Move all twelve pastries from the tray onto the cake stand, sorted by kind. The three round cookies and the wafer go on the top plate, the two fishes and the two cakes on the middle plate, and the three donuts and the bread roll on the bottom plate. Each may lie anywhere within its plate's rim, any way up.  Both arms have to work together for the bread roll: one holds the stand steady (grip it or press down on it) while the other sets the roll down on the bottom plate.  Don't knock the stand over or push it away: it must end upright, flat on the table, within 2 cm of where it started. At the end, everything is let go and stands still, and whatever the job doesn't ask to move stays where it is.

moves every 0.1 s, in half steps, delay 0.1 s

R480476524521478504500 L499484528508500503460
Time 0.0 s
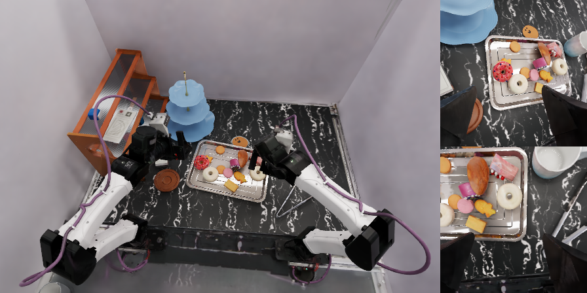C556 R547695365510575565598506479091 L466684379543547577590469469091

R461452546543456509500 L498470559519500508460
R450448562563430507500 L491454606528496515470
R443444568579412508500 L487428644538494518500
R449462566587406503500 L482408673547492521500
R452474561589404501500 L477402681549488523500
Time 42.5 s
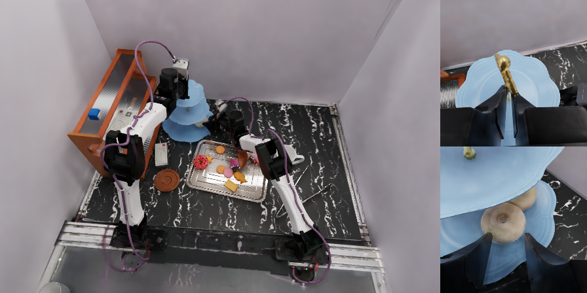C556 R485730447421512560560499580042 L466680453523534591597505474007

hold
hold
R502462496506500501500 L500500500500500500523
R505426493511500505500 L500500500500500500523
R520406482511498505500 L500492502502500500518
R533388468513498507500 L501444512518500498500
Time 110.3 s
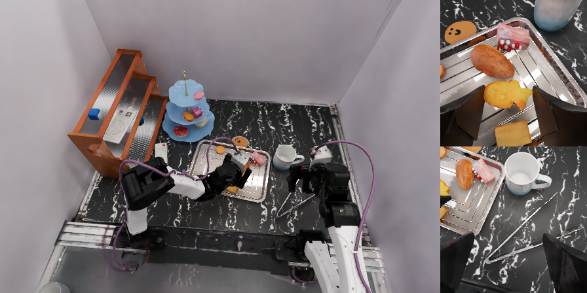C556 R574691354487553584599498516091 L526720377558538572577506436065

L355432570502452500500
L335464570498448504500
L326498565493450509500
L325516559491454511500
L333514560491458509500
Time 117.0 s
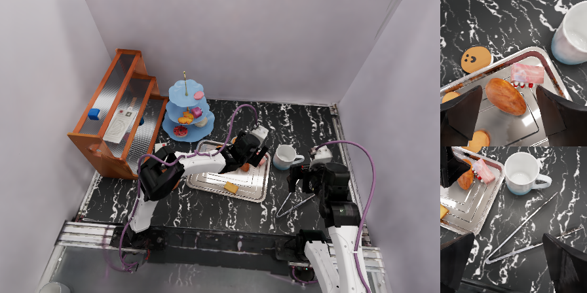C556 R575691354487553584599498516091 L540715396545553572579514440076

L542534483499506508500
L522524484499504508500
L508514485499502508500
L499506490499502506500
L497502492499500506500
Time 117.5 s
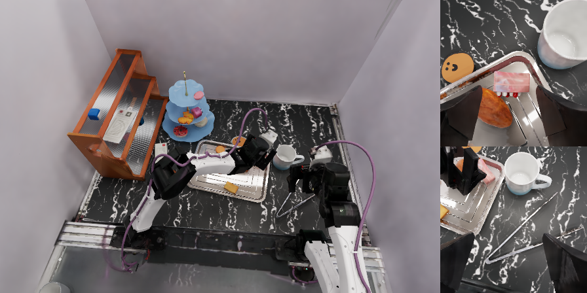C556 R575691354487553584599498516091 L546719395547554570577514438076

L495506490499500506500
L495506490499500508500
L495508490499500506500
L495506492
L496502496
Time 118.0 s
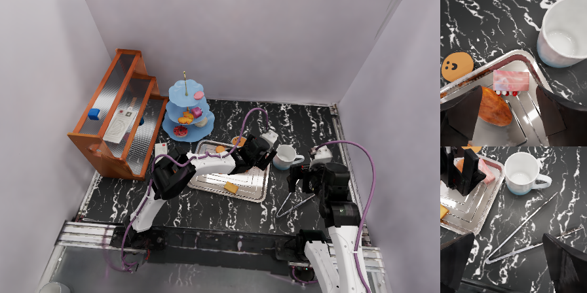C556 R575691354487553584599498516091 L546720394546556569576515437076

hold
hold
hold
hold
hold
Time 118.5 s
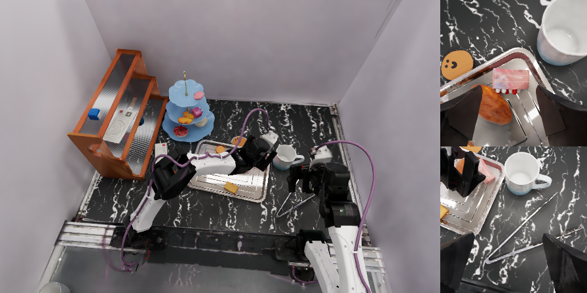C556 R575691354487553584599498516091 L546720394545556569576516437076

hold
hold
L513488511513506487500
L526474521525510475500
L523506528525510475500
L517536528520508482500
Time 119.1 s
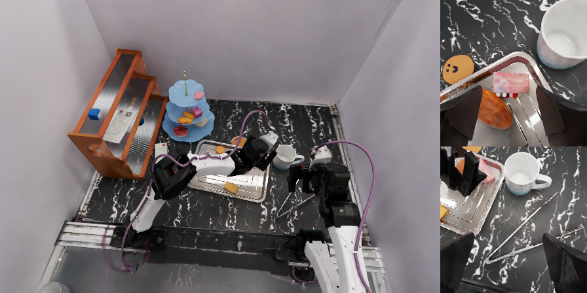C556 R575691354487553584599498516091 L547720395548551571576517437076

L513556525511506489500
L504580518502504498500
L498574514
L495558513496504500500
L497540508
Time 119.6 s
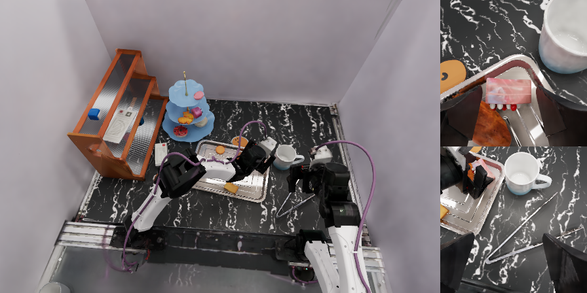C556 R575691354487553584599498516091 L548730397550546573575518437076

L499532506496504498500
L498526504
L498524504
L498520504498504498495
L498516504498504498495
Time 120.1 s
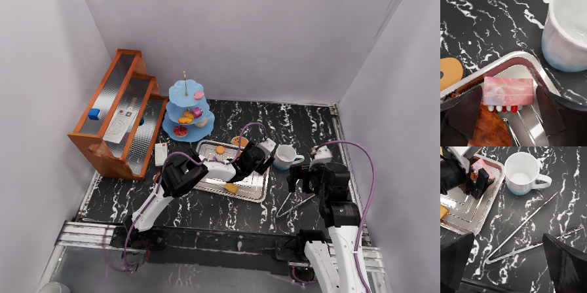C556 R575691354487553584599498516091 L548732398550546573575518437075

L498516504498504498490
L498516504498504498490
L498516502498502498490
L496516500498502500490
L496514496498502500490
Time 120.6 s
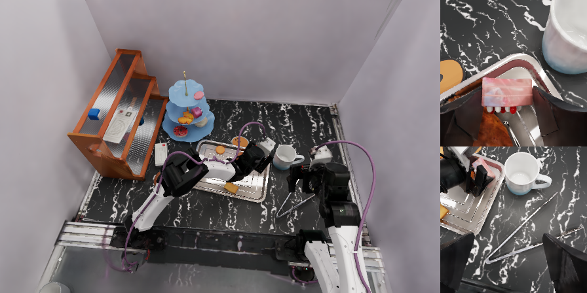C556 R575691354487553584599498516091 L549732399551545573575517436064

L496516496496500502490
L496514496496500502490
L494514497496500504495
L496514496496500504495
L491494493494500505495
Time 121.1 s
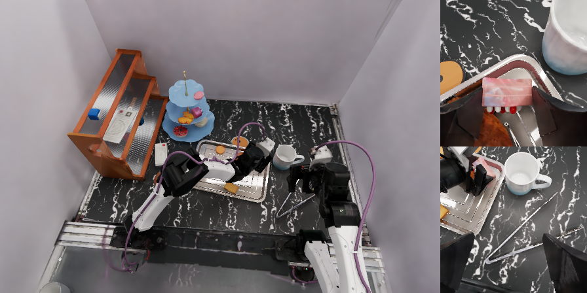C556 R575691354487553584599498516091 L549732399552544573575517436063

L487474491495500507505
L487452491493500509500
L485432490493500509500
L493418495496498504500
L506406503502498496500
L513408509507498491500
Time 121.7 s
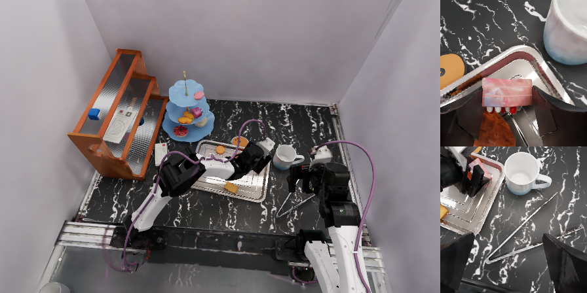C556 R575691354487553584599498516091 L546732397550551570573519434063

L517408510509498487500
L517408510510498485500
L517408510510498485500
L517408510510498485500
L517408510510498485500
L519410512510498485500
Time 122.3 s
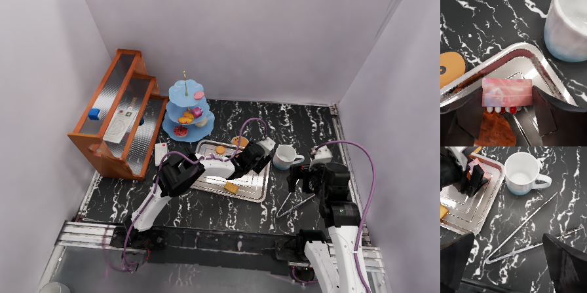C556 R575691354487553584599498516091 L546731397549553569572520434063

L519420512510498485500
L513448509507498489500
L502486502
L498514498
L496520498
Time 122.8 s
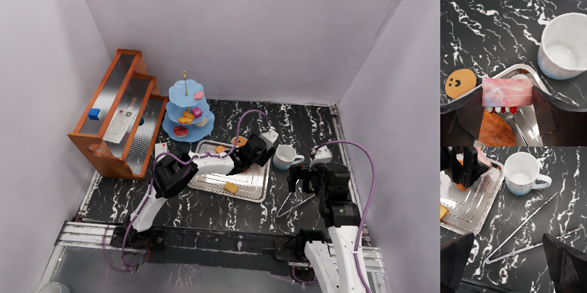C556 R575691354487553584599498516091 L549718399553546572574517435063

L496520500
L496520500
L498520498
L498520498
L498520498
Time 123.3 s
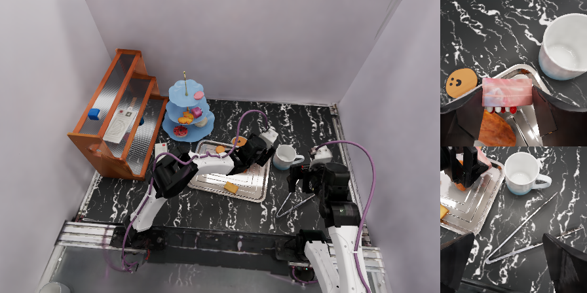C556 R575691354487553584599498516091 L548718399552546572575517436063

L498518500
L498518498
L498518498
L498512498
L498508498
hold
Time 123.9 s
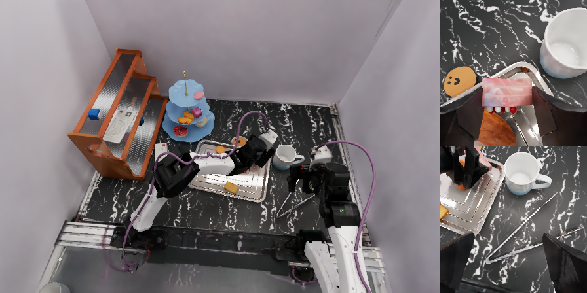C556 R575691354487553584599498516091 L548720399551547572575517436063

hold
hold
hold
L492454503505502493500
L487408505510504485500
L445380512516504476500
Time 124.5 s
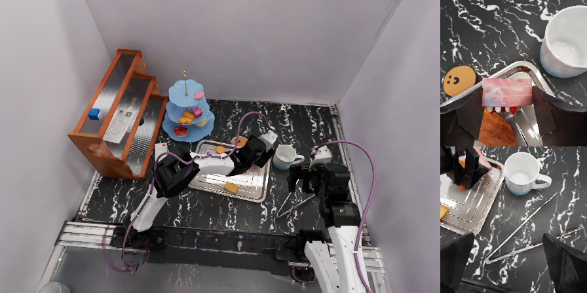C556 R575691354487553584599498516091 L547721398551547572574517436063

L412342524525504467500
L375338532530504463500
L361350537532504462500
L356384528531508469500
L357410519527512475500
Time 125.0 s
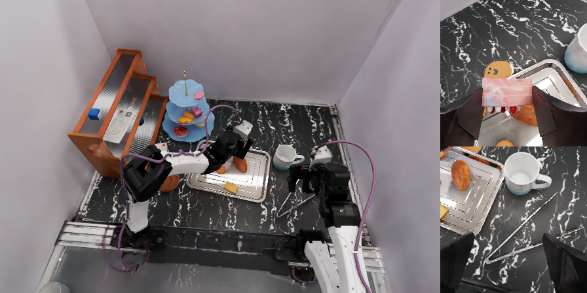C556 R575691354487553584599498516091 L520705403553532579580512441063

L359422515528514477500
L361420513528516477500
L360418511530518477500
L362420509530518479500
L366424510530518481500
